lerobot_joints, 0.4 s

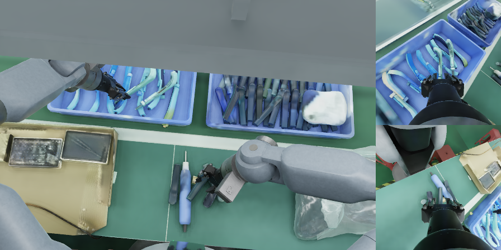R joints -139 -45 86 123 11 -6 -42, 286 -29 61, -8 38 -92, 52 81 28, 39. L joints 128 50 -58 -79 -95 23 29, 563 245 39, 18 -35 -92, -73 -67 11, 31. Camera 115 -4 1154, 31 3 -95, 10 -99 0
{"right_j1.pos": -139.3, "right_j2.pos": -45.5, "right_j3.pos": 86.0, "right_j4.pos": 122.6, "right_j5.pos": 11.4, "right_j6.pos": -6.3, "right_j7.pos": -41.5, "right_grip.pos": 38, "left_j1.pos": 127.8, "left_j2.pos": 49.8, "left_j3.pos": -58.0, "left_j4.pos": -79.0, "left_j5.pos": -95.4, "left_j6.pos": 22.9, "left_j7.pos": 28.8, "left_grip.pos": 30}

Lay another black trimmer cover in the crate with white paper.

{"right_j1.pos": -144.0, "right_j2.pos": -49.7, "right_j3.pos": 85.1, "right_j4.pos": 119.7, "right_j5.pos": 9.5, "right_j6.pos": -8.2, "right_j7.pos": -38.2, "right_grip.pos": 35, "left_j1.pos": 120.3, "left_j2.pos": 50.1, "left_j3.pos": -55.0, "left_j4.pos": -81.6, "left_j5.pos": -96.8, "left_j6.pos": 25.5, "left_j7.pos": 31.2, "left_grip.pos": 31}
